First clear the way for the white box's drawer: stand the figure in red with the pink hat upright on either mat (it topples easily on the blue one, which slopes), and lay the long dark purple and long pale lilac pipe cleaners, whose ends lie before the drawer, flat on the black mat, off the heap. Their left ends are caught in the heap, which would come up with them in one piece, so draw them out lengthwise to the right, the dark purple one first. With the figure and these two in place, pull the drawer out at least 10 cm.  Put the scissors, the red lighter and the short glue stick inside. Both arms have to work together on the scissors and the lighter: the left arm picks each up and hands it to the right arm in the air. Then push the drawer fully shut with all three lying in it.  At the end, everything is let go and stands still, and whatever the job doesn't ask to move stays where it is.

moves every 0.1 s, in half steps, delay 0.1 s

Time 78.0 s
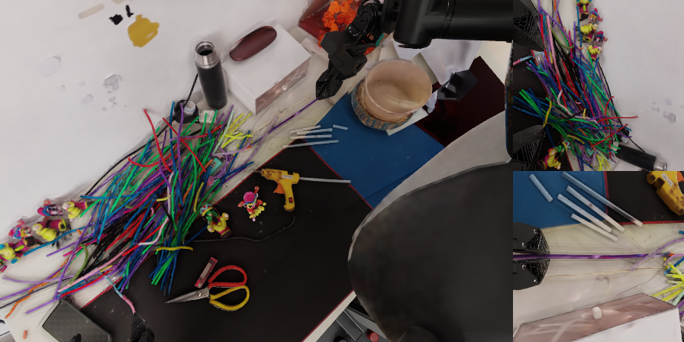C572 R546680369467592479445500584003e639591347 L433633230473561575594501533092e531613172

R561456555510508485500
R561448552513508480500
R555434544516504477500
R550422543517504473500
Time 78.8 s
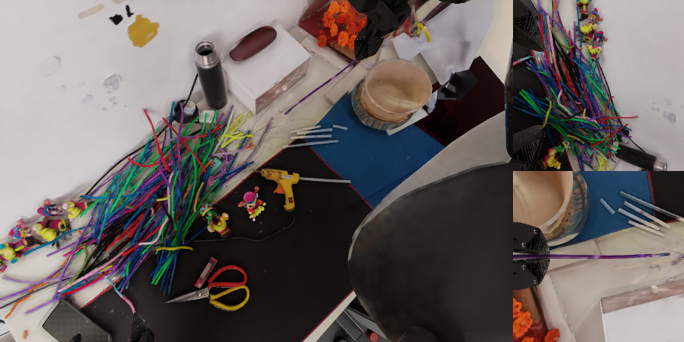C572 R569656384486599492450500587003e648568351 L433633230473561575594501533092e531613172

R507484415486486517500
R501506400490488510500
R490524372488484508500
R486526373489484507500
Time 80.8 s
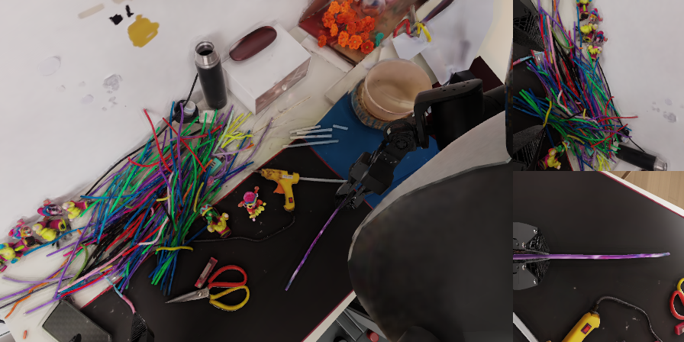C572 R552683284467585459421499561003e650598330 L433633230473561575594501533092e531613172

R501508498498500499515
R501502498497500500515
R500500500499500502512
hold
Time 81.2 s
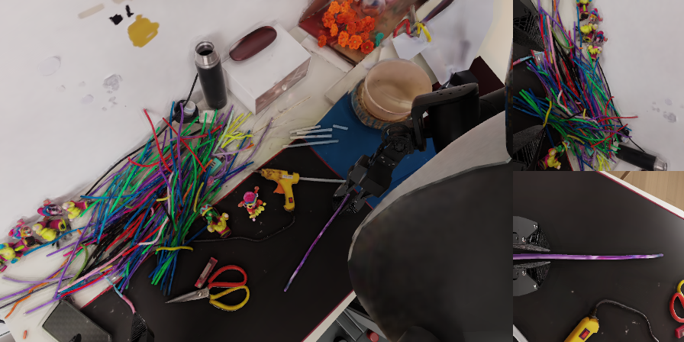C572 R552684283467585458420500561015e650599329 L433633230473561575594501533092e531613172

hold
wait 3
R500492500
R502484504
R497468516
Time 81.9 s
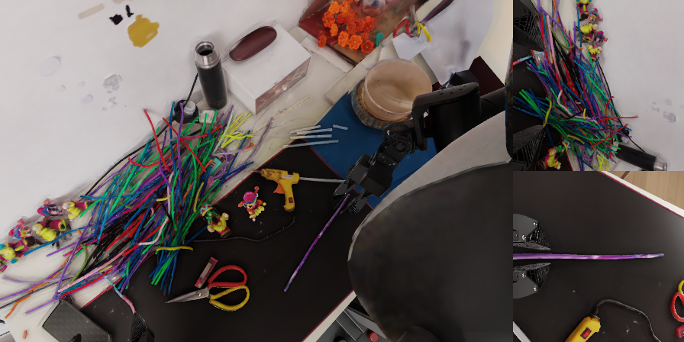C572 R552684284467585458421499561017e650599329 L433633230473561575594501533092e531613172

R496456525
R477452548503498503500
R462452567503496505500
R443458590505496507500
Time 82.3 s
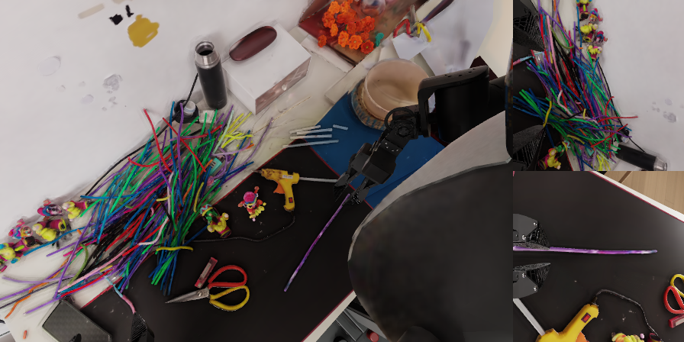C572 R550676289468584457420500560017e649596333 L433633230473561575594501533092e531613172

R436466602507496508500
R425478606508496509500
R423488602507496508500e450530514
R417502597505496507500e440540508
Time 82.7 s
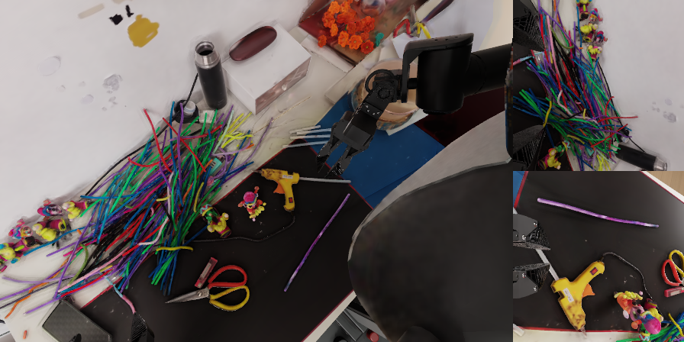C572 R538671307466584458417495556017e643597338 L433633230473561575594501533092e531613172

R414512597505498507500
R412518596507498508500
R412520593507496508500
R417522584505496507505
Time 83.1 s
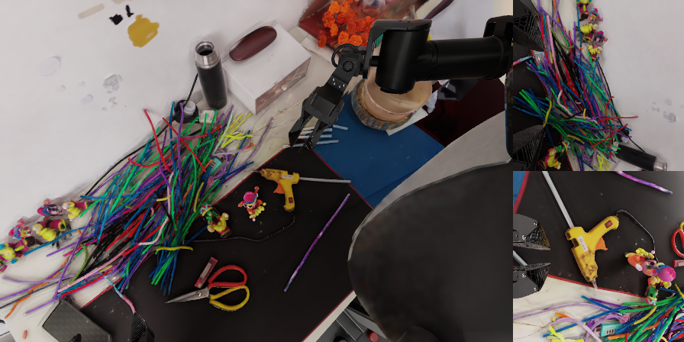C572 R522674326463584460416489553017e630604340 L433633230473561575594501533092e531613172

R418524583505496507505
R432524566505496504505
R443524552505496504500
R461516530e454512496
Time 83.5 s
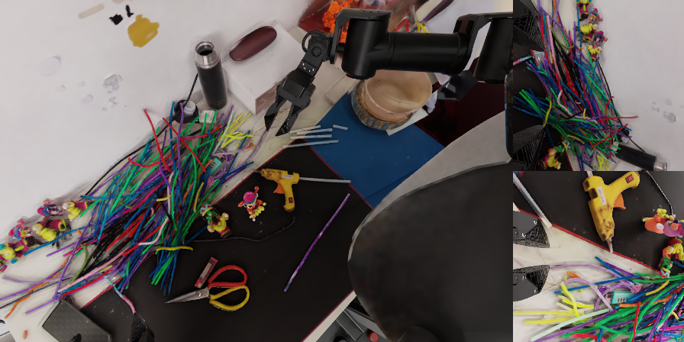C572 R507679340461583461415484550022e615607343 L433633230473561575594501533092e531613172

R477512520e471510495
R487502507
R495500503
R496496502
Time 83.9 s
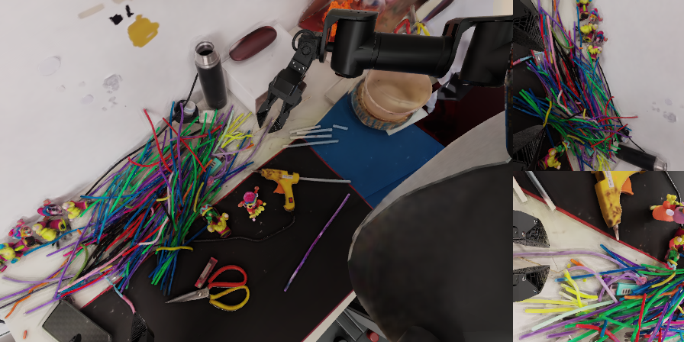C572 R504682343461584461415483549023e609609343 L433633230473561575594501533092e531613172

R496496502
R496498502
hold
hold
hold
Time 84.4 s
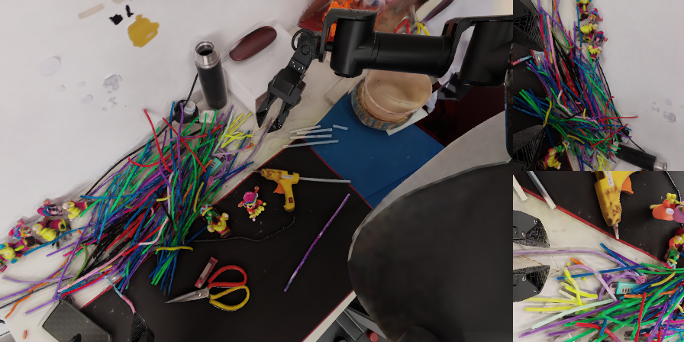C572 R503681343461584461415483549023e609609343 L433633230473561575594501533092e531613172

hold
R503508503502498501495
R506516505502498501495
R507530508
R506538505
R503530503
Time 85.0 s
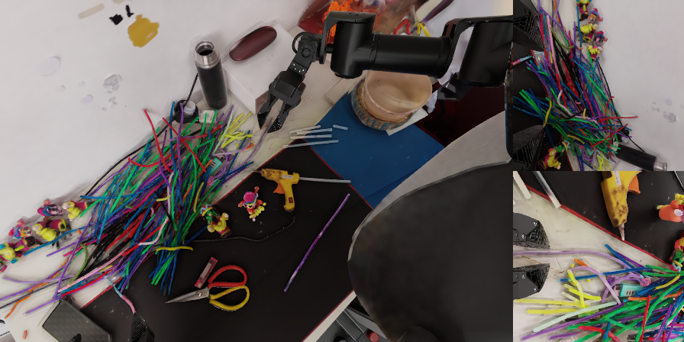C572 R504685344461583462414482548019e609609342 L433633230473561575594501533092e531613172

R502520501
R499510502500498500494
R500504500500498500494
R502502501498500499490
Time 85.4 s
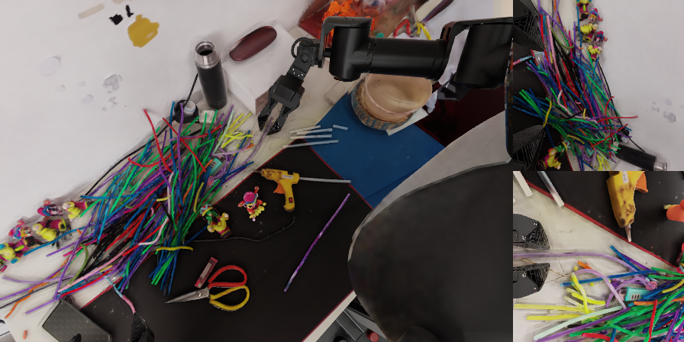C572 R504688344461583461414482548016e607609342 L433633230473561575594501533092e531613172

R503502500498502499492
R502502501500502500493
R501500498500500500495
hold
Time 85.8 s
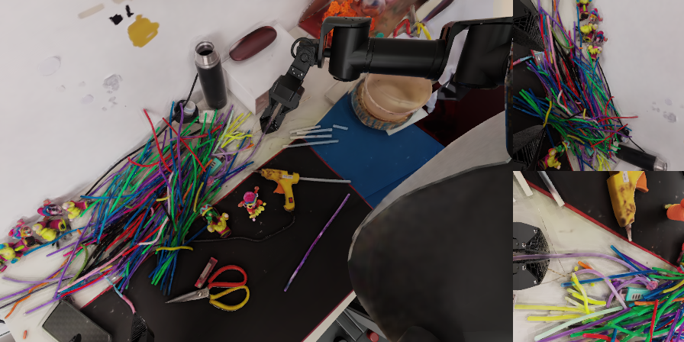C572 R504689344461583461414482548004e607609342 L433633230473561575594501533092e531613172

hold
hold
R500500500500500500504
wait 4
R505498504
R508494506503500497500
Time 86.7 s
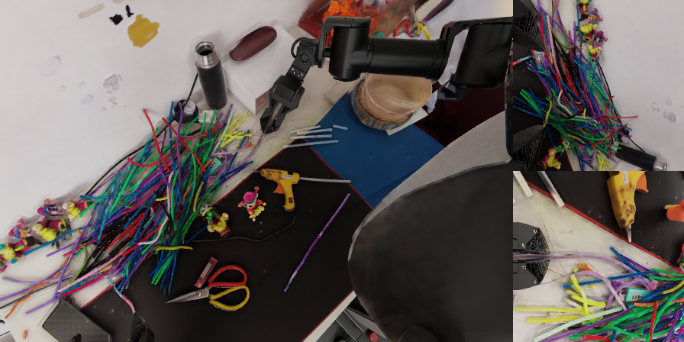C572 R504689344461583461414482548003e607609342 L433633230473561575594501533092e531613172

R518488512505500494500
R523482519508500493500
R536480529509500492500
R542478534509500492500
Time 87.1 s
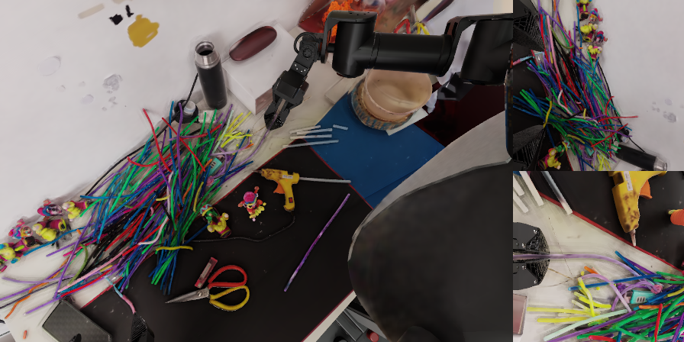C572 R508686346465586464413484547003e610607343 L433633230473561575594501533092e531613172

R553480543509500492500
R560482546508500493500
R560478546507500495500
R560472543
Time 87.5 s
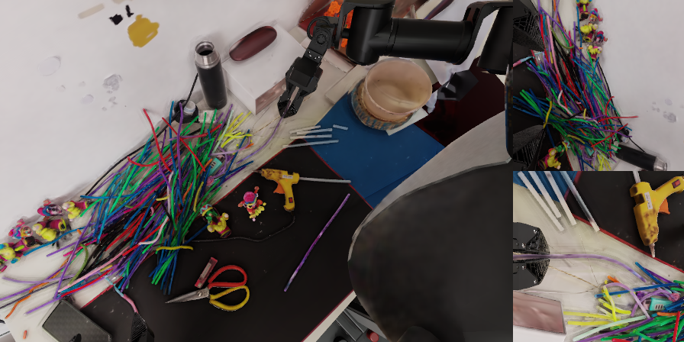C572 R519682355469590469412486546003e618603346 L433633230473561575594501533092e531613172

R550458530499500502500
R545450518495502506500e550478499
R539452480492502509500e560482489
R541460449492504507500
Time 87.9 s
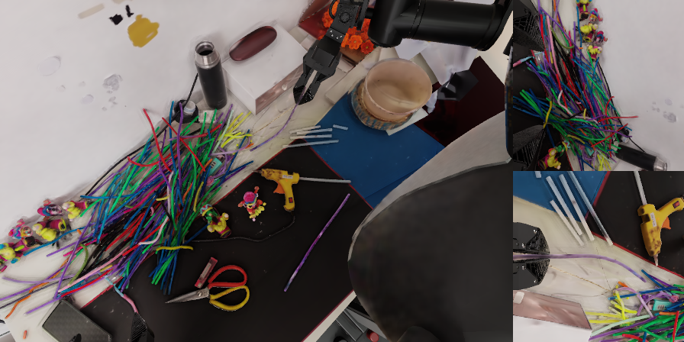C572 R529673360467589468413485547003e628598347 L433633230473561575594501533092e531613172

R545476413493502505500
R547486391496502505500
R551496376496502502500
R550494374496502502500
